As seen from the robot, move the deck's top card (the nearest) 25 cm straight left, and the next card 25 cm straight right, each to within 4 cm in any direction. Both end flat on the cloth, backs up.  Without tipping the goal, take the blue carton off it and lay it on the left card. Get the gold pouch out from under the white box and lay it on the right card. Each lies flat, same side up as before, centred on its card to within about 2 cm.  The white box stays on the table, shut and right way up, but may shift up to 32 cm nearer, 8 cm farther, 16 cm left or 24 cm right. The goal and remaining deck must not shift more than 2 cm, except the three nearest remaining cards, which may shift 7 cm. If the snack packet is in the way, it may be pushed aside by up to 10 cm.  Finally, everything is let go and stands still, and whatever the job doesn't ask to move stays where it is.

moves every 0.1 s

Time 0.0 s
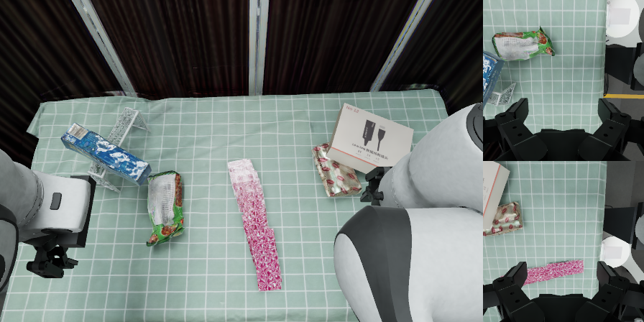C567 R551645280499600500501500400085e556561162 L428648277499600498501498400085e429561160

L512507498499500500460
L524513497499500500460
L536521495498500500460
L545527494497499499460
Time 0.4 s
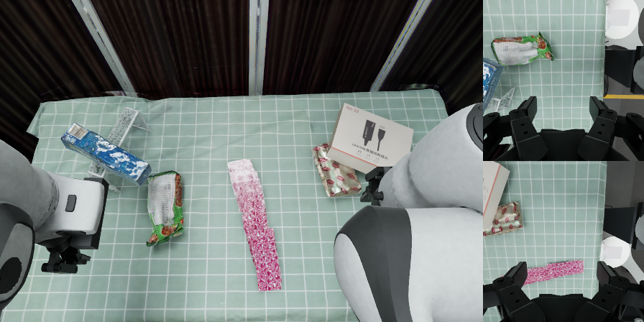C567 R551645280499600500501500400085e556561162 L433650277499600498500498400061e429560161

L548531493497499499460
L535525495498499499460
L534524495498498499460
L536524495497498499461
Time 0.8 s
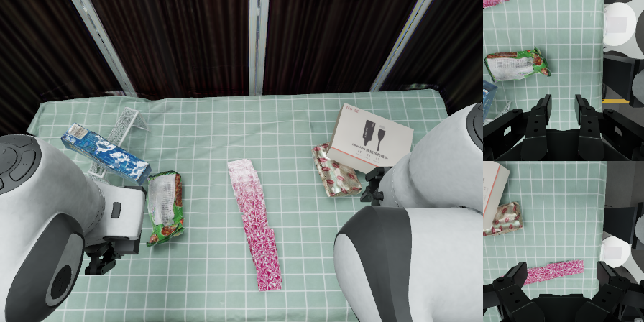C567 R551645280499600500501500400085e556561162 L444657275499600496500496400026e429559164

L542527494497498499470
L534523494497499499479
L535525494497499500487
L536526494497498499500
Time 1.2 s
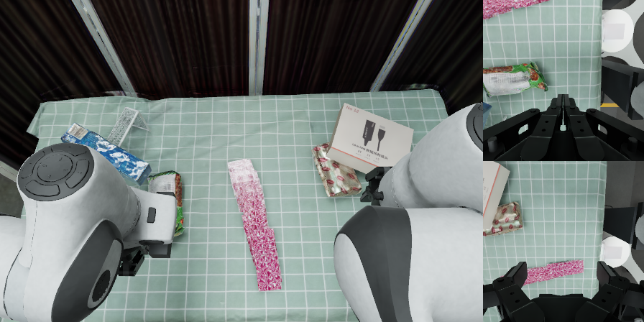C567 R551645280499600500501500400085e556561162 L454662274499600494500494400002e429557169

L542528493497498499500
L534523494497498499500
L535524494497498499500
L537525494497498499499
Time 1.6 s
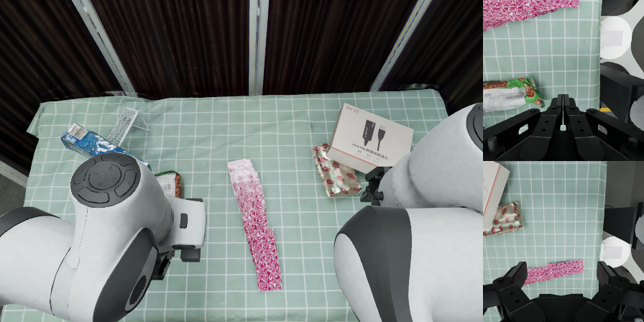C567 R551645280499600500501500400085e556561162 L464668273499600492500492400002e431556174

L542527494497498499499
L534522495497498500499
L537523495497498500499
L540523496496498499499
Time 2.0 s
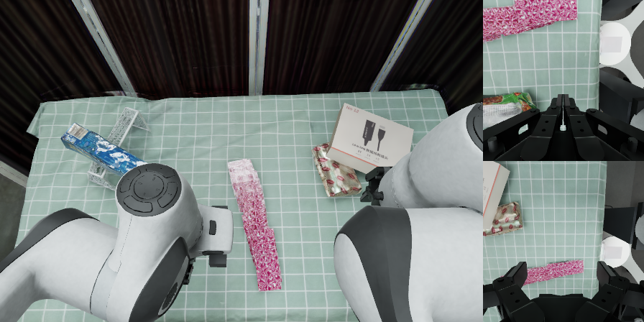C567 R551645280499600500501500400085e556561162 L473674271499600491500491400002e433554181

L545525496496498499499
L537521496496498499499
L538523496496498499499
L540524496496498499499
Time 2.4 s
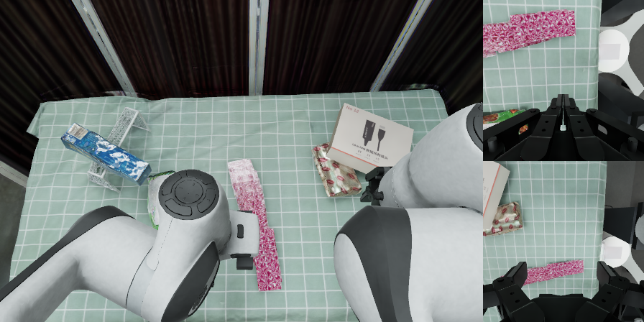C567 R551645280499600500501500400085e556561162 L483680270499599489500489401002e435553189

L545526495496498499499
L537522495496498499499
L539523495496498499499
L541525495496498499499
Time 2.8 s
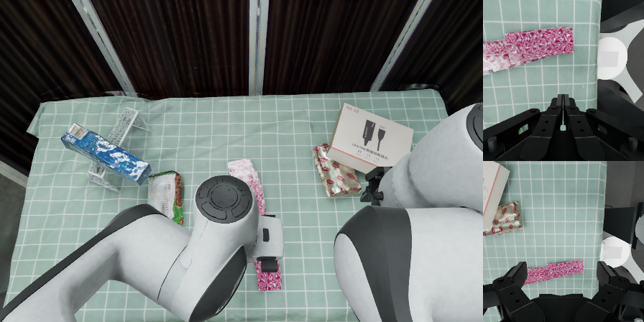C567 R551645280499600500501500400085e556561162 L492684269499599488500488401002e438553197

L545527495496498499499
L536523496496499499499
L535527496496499500499
L534531498497499500499
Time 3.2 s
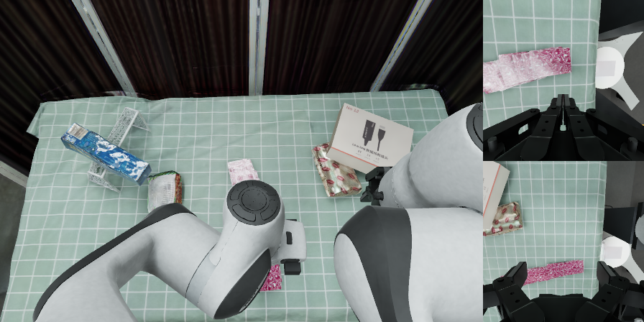C567 R551645280499600500501500400085e556561162 L503691267501599485501485401002e443555207

L532531498
L530534498
L525534499
L521532499
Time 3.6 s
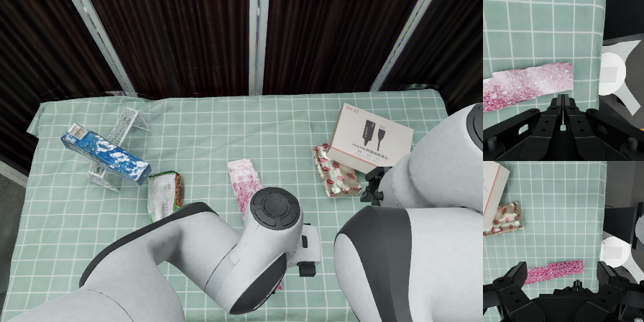C567 R551645280499600500501500400085e556561162 L510698267501599484501484401002e446557216

L517529500
L514525500
L511521500
L509517501
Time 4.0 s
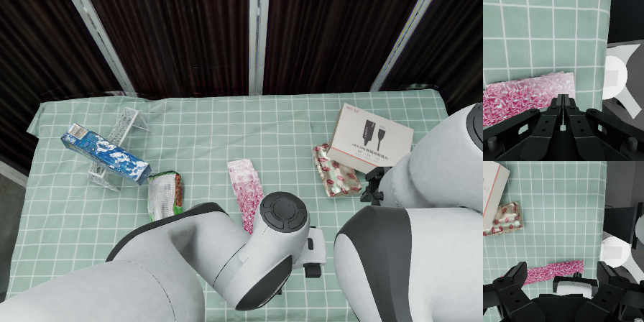C567 R551645280499600500501500400085e556561162 L514705267501599483501483401002e449560224

L508515501
L507515501
L506515501
L506515501
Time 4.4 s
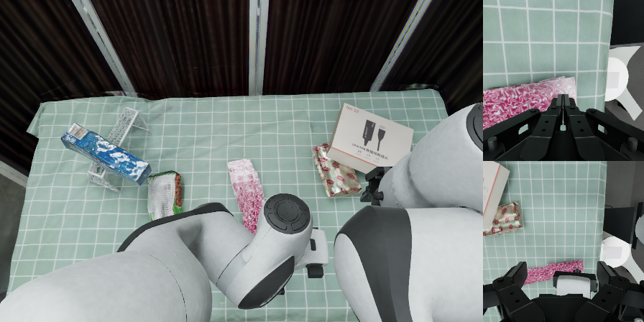C567 R551645280499600500501500400085e556561162 L515707267501599483501483401002e451562227

L504512501
L503510501
L502507501
L502506501
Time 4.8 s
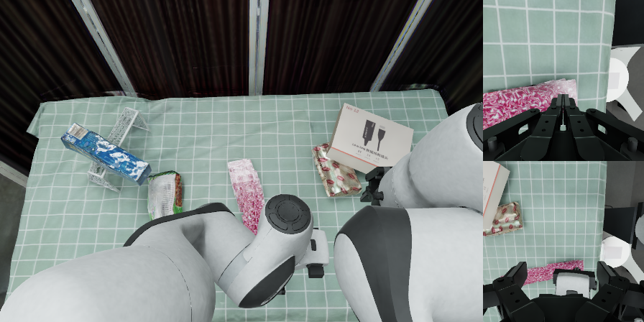C567 R551645280499600500501500400085e556561162 L516709267501599483501483401002e451563228

L502505501
L502506501
L502505500
L501504500
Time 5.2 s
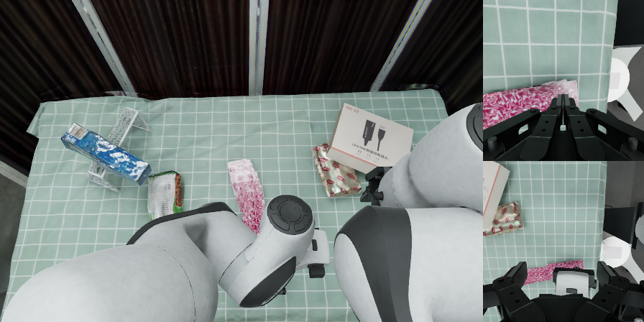C567 R551645280499600500501500400085e556561162 L516710267501599483502483401002e452563229

L501503500
hold
hold
hold
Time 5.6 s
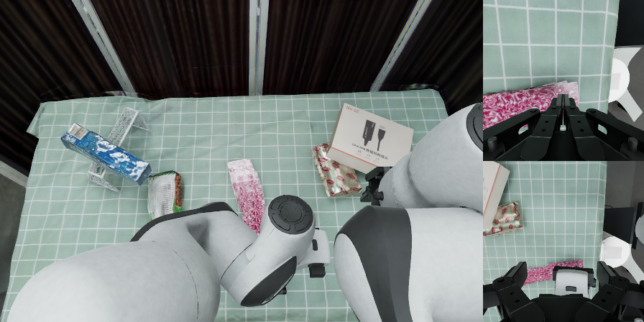C567 R551645280499600500501500400085e556561162 L517711267501599483502483401002e452564230

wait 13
L499502500
L499505501
L499506501
L499509501
L499512500
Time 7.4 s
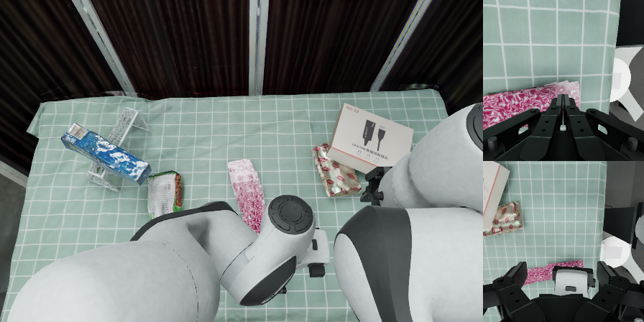C567 R551645280499600500501500400085e556561162 L516711267500599484501484401002e452564230

L499513500
L500514499
L500515499
L500514499
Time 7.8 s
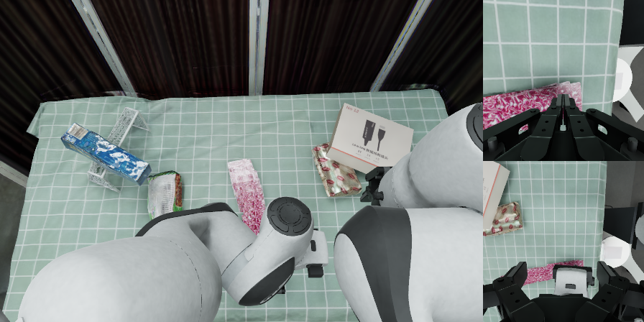C567 R551645280499600500501500400085e556561162 L516713267500599484501484401002e453565231

L501514500
L501514500
L501513500
L501514500
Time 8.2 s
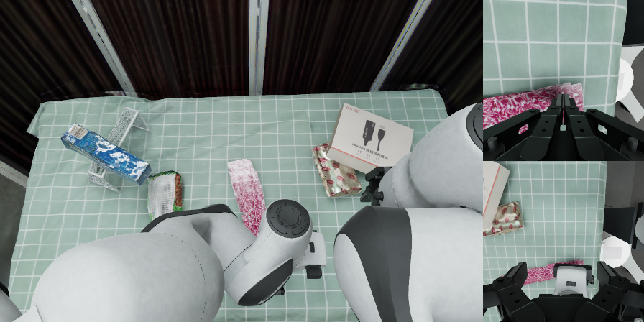C567 R551645280499600500501500400085e556561162 L516716267500599484501484401002e454566233

L501514501
L502513501
L502514501
L502514501
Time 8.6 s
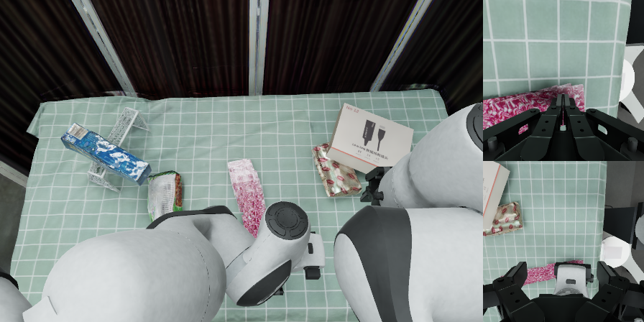C567 R551645280499600500501500400085e556561162 L516718267500599484501484401002e455567235

L503514501
L502515501
L502518501
L502519501
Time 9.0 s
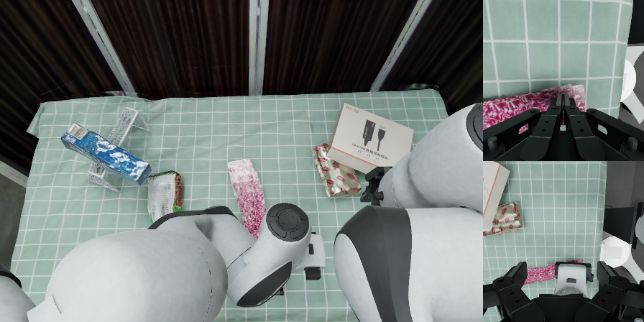C567 R551645280499600500501500400085e556561162 L516718267500599485501485401002e455567235

L500500500500500500499
hold
hold
hold
R495505499500495500460 L496502499
